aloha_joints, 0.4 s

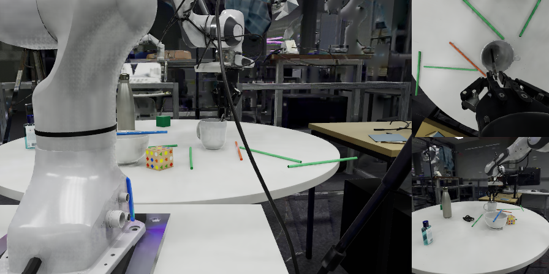R joints -19 46 -3 -76 6 118 25, 682 -254 111, -5 7 -100, 75 66 1, 25. Camera -490 -190 262, 98 0 -19, 0 -100 0
[-0.339, 0.802, -0.045, -1.319, 0.102, 2.054, 0.437, 0.29]

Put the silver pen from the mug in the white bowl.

[-0.339, 0.804, -0.046, -1.312, 0.103, 2.038, 0.436, 0.05]
